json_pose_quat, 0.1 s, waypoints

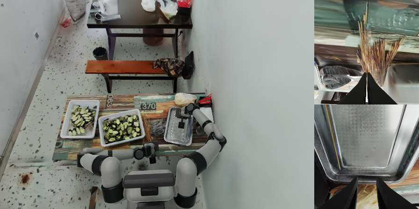R 518 -243 96, 24 -4 -97, 21 98 1, 25. L 312 -1 71, 47 3 -88, -10 99 -2, 1. Camera -85 -16 1310, 51 -3 -86, -5 -100 1
{"right": {"position": [0.518, -0.243, 0.096], "rotation": [0.125, 0.107, 0.986, -0.009], "gripper": 0.025}, "left": {"position": [0.312, -0.001, 0.071], "rotation": [0.240, -0.051, 0.969, 0.002], "gripper": 0.001}}

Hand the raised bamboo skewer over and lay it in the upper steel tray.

{"right": {"position": [0.493, -0.148, 0.122], "rotation": [0.147, 0.086, 0.985, -0.013], "gripper": 0.026}, "left": {"position": [0.325, -0.053, 0.100], "rotation": [0.243, 0.067, 0.967, -0.025], "gripper": 0.000}}
